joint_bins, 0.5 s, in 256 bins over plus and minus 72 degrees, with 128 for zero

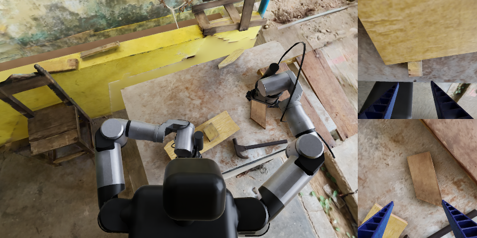R joints -90 -70 72 -65 -90 81 -50, 513 -380 133, 25 -11 -96, -37 -93 1, 91. L joints -94 35 -74 -111 99 79 -31, 207 -32 63, -18 -7 -98, 41 -91 -1, 60. Camera 20 1 1140, 37 2 -93, 1 -100 -1

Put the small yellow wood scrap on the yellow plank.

131 128 125 142 123 124 90 227 128 128 128 128 128 128 128 147
